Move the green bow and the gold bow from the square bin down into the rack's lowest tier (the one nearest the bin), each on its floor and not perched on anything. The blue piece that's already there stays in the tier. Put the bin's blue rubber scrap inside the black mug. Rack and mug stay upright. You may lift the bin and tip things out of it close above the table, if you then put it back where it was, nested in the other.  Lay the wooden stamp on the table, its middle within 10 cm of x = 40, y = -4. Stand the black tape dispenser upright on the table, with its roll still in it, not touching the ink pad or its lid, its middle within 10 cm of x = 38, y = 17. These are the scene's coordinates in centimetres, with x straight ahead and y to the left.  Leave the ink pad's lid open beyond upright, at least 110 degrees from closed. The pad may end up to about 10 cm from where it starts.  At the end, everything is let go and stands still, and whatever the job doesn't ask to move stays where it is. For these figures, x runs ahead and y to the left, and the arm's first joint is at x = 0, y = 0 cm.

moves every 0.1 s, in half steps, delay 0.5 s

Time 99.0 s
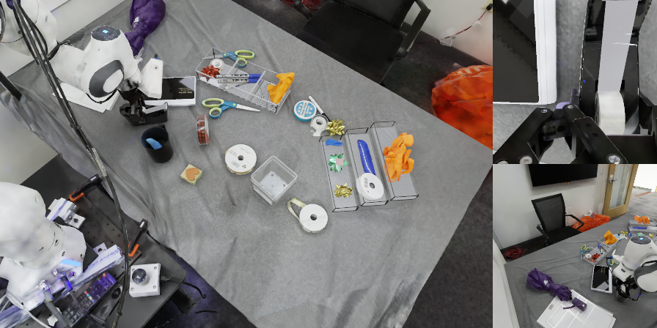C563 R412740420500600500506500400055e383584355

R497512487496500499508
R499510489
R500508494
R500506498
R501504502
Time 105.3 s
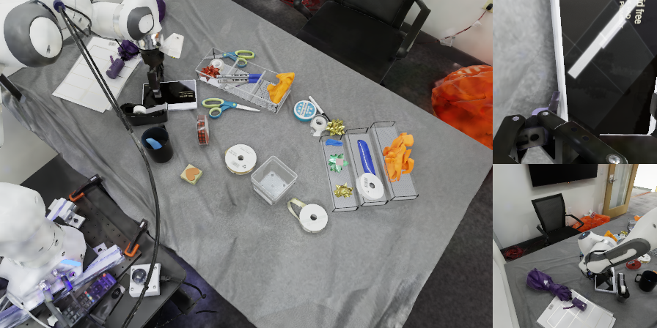C563 R423744446501594465503465407088e387614376

R495504486
R497506489
R497506495
R499506498
hold
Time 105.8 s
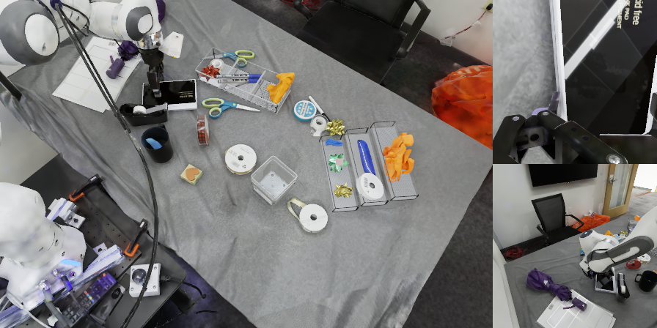C563 R423742446501594467504467406088e387612375

hold
hold
hold
hold
hold
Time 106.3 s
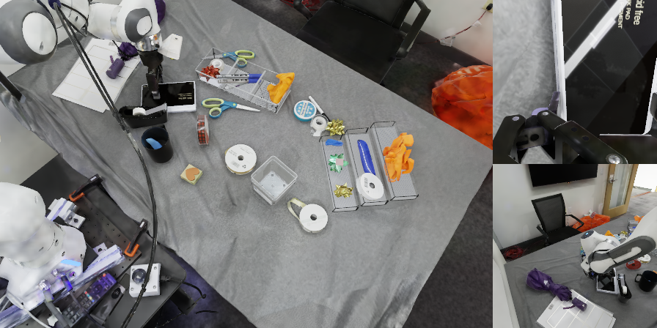C563 R422742444501594466505466406088e386611375

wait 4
R502494499
R503488497
R504482493500500500500
R502474490502500499500
R503468488
R502462486
R500458484504500499500
R499456481
R499456479506500501500
R498458477506500501500
R498458475506500500500
R499458473508500500500
R498456468508498500500
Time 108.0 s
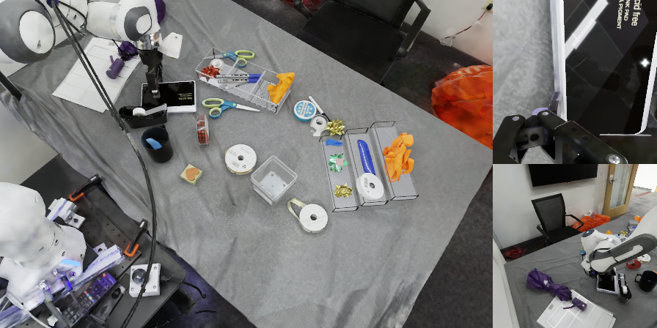C563 R423740443502594466504466406088e386609374

R496456466508498500500
R497456462508498500500
R495458462508498500500
R496460460506498500500
R496462458
